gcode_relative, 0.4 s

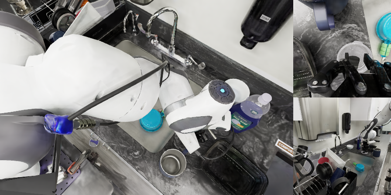R 522 -384 28, -2 2 -100, 33 94 1, 41. Camera 247 -390 773, 34 29 -89, 64 -77 -1

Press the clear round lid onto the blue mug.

G91 G1 X0.5 Y-0.3 Z-0.1 A-0.3 B0.1 C0.0 S41.4
